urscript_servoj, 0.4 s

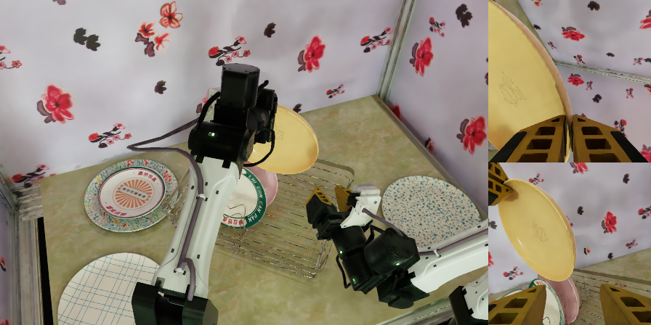R joints 68 82 34 71 73 -6, 259 -80 290, 99 -9 11, -6 -96 -27, 43. L joints -36 103 120 -41 8 -91, 404 -11 415, 66 -63 -40, 34 -22 91, 4. Camera -196 262 964, 64 -24 -73, -35 -94 0
servoj([1.1945, 1.4245, 0.5896, 1.2468, 1.2731, -0.1128]) # right
rq_move(138) # right
servoj([-0.6343, 1.7898, 2.0987, -0.7200, 0.1417, -1.5906]) # left
rq_move(245) # left

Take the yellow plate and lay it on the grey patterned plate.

servoj([1.1990, 1.4558, 0.5660, 1.3660, 1.2912, -0.2393]) # right
rq_move(140) # right
servoj([-0.6899, 1.7880, 2.1752, -0.8812, 0.0114, -1.6484]) # left
rq_move(255) # left
